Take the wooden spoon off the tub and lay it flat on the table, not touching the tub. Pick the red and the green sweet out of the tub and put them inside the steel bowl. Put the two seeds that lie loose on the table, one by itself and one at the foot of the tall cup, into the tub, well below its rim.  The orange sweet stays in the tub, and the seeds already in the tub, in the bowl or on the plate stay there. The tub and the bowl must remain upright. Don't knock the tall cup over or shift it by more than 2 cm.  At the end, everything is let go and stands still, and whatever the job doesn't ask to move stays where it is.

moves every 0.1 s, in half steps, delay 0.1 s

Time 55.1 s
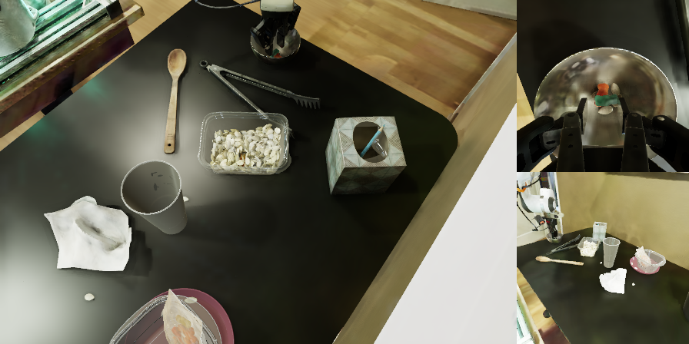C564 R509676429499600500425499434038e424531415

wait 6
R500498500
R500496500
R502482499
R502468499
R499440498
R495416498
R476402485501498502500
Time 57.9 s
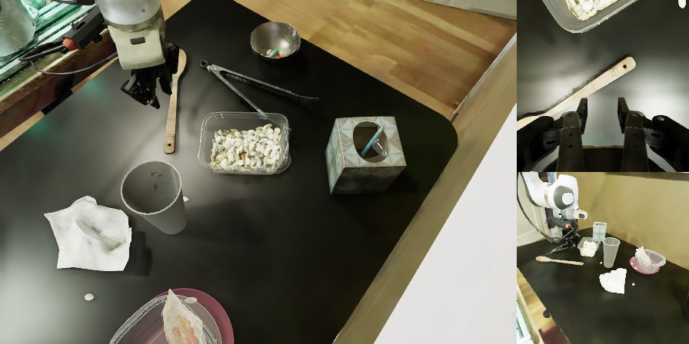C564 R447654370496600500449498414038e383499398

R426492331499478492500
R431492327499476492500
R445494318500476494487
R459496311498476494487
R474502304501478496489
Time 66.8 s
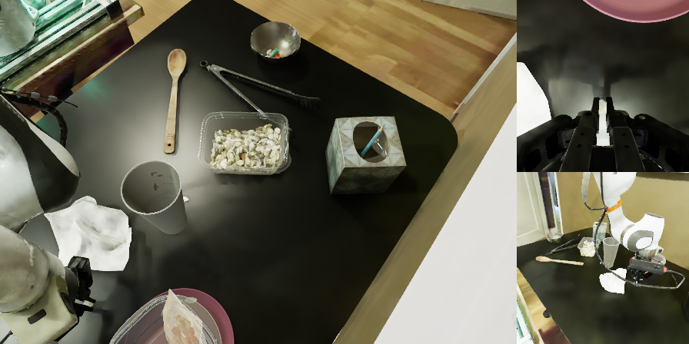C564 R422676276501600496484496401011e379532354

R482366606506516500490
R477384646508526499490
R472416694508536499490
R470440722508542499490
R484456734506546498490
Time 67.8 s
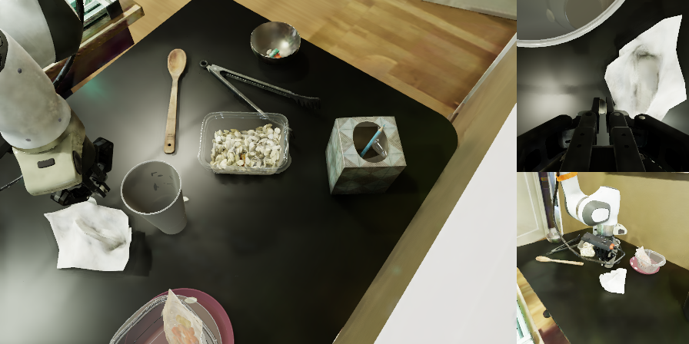C564 R428659327500600500451500413011e379505381

R610468644500552500490
R623472620500552500490
R640476585500552500490
R653480557501552502490
R663490530503550503490
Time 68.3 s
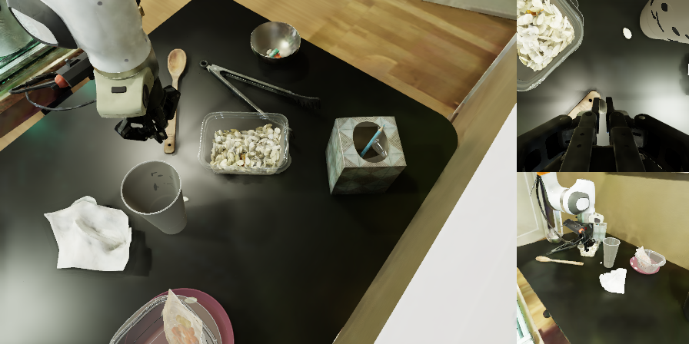C564 R454656352502600498429500429010e388504391

R666502514504548505490
R646522504506542506490
R625538501506538506490
R585556500506530506490
R553566500506524506490
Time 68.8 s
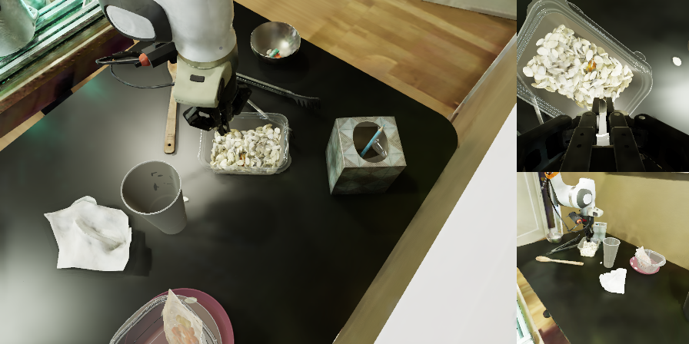C564 R483658355502600498415500447010e402513391

R524566502506516504490
R510558503504512505490
R504538505503510503490
R504520505503510501490
R505502507502510499490
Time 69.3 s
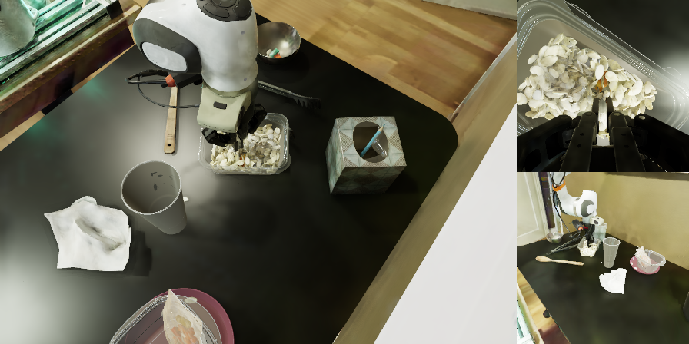C564 R488671355499600499413499450010e411524388

R502490506502510499490
R500486506502510499490
R498484507503508501490
R499484509503508501523
R497484510503508501523
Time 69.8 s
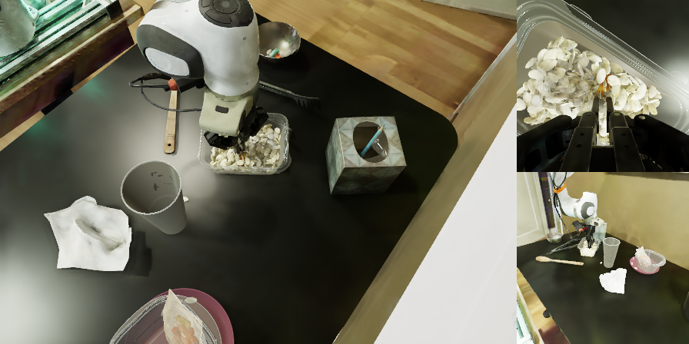C564 R489672355500600499413499451010e412525387

R497486510503508501523
R494486508503506501514
R494486506501502502505
R491488505
R491490505
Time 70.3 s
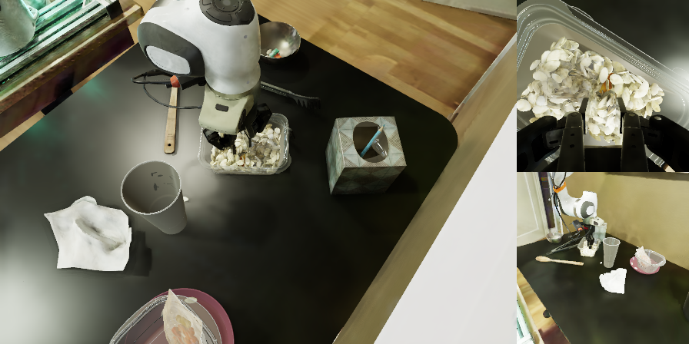C564 R489672355500600500411500454034e412525388

R491494503
R491498503
R492502503
R494502500
hold
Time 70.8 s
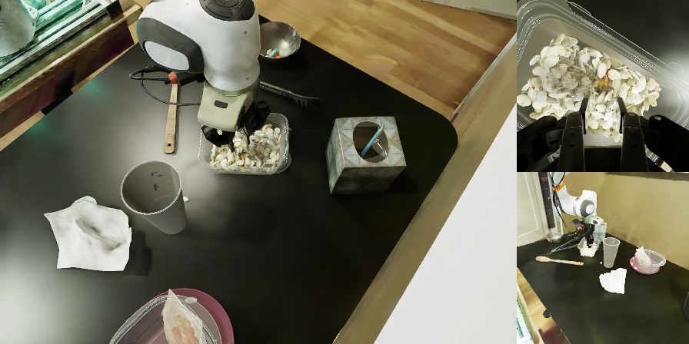C564 R488671356499600500411499454034e411524388

hold
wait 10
R502490499
R502480499
R497456499500502500500
R492434496498504501500
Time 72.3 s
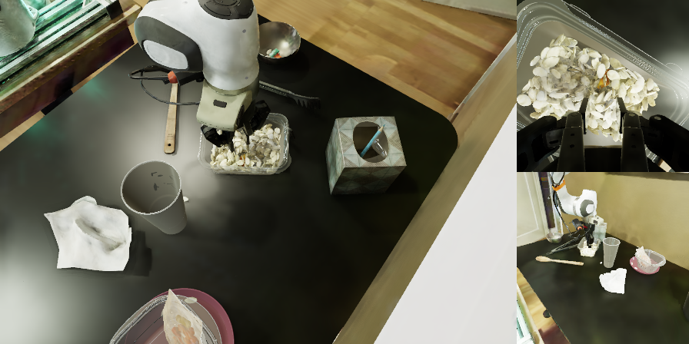C564 R489669355500600500411500454034e410522389

R468420488492518503500
R445410477487530505500
R410424461474550505500
R385442449465564504500
R374472442461570499500
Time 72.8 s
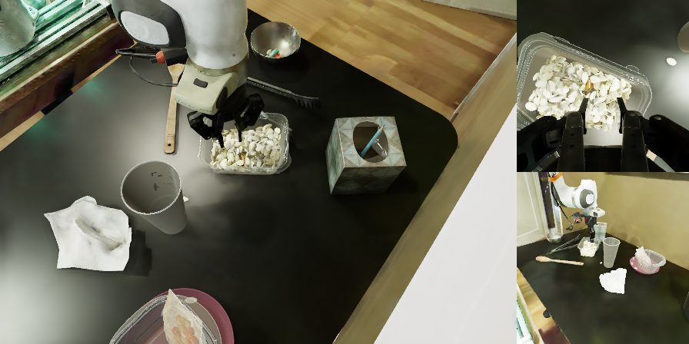C564 R483656349499600490405496470034e405514394

R375498440459570493500
R396526445467558490500
R417544451473546490500
R452562460483530493500
R477578459488516496500
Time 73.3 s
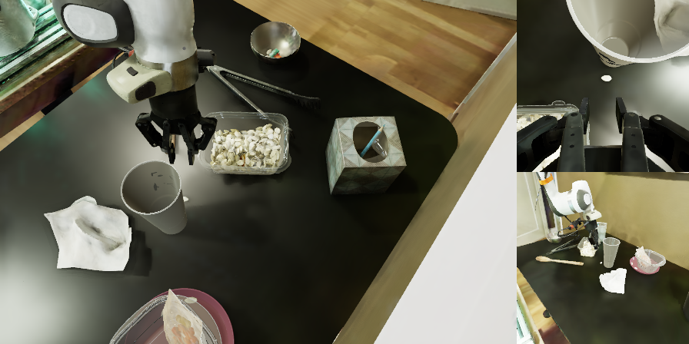C564 R462657337495595470400498510034e404510402

R495590461493506498500
R503596459
R508592457
R514586455
R515572459
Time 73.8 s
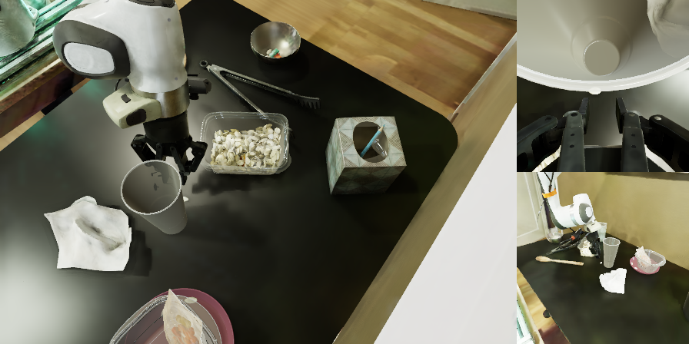C564 R458670333495594468401500515034e411518401

R516562467
R517550477
R517542483
R518534490
R516532492
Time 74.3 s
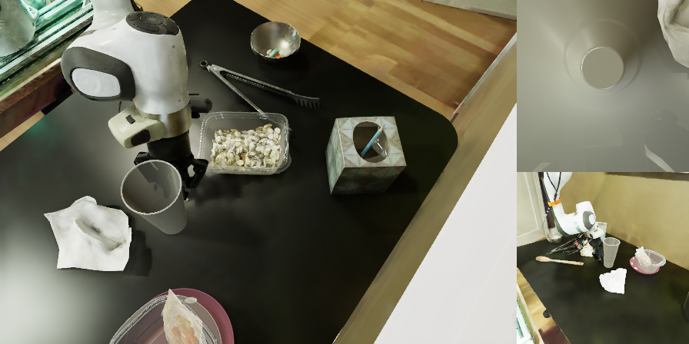C564 R457676329494594466401499514034e416524398

R517530494
R515530495
R515528495
R513528495
R513528495
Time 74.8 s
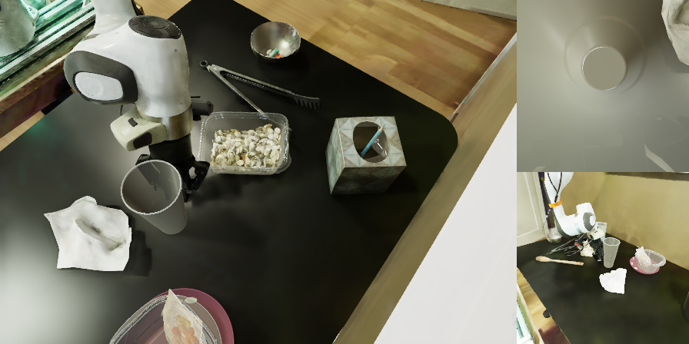C564 R458678328494594466401499514034e417526398

R513526495
R513524495
R514524497
R514524497
R511520496
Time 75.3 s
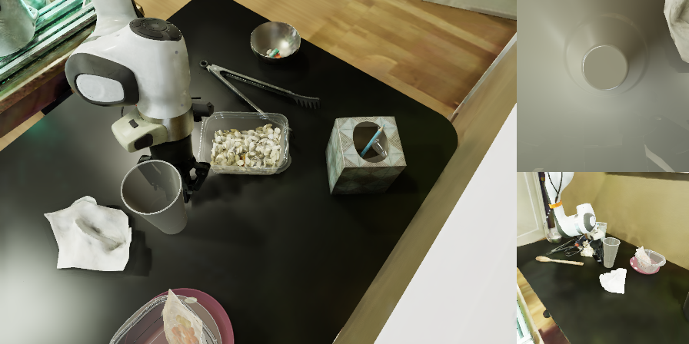C564 R458679328495594466401499514034e418527397

R507516495
R505508496
R500500500
R500500500
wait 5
R499500503500500500467
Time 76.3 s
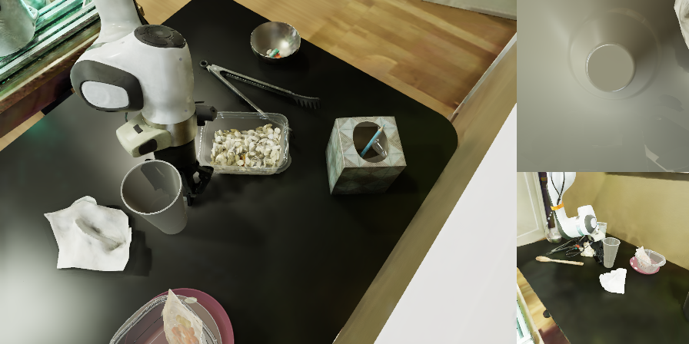C564 R459681327495594467401500515034e418528396

R499500503500500500467
R499500503500500500469
R497496503500500500479
R496490506500500500481
R496490506500500500481
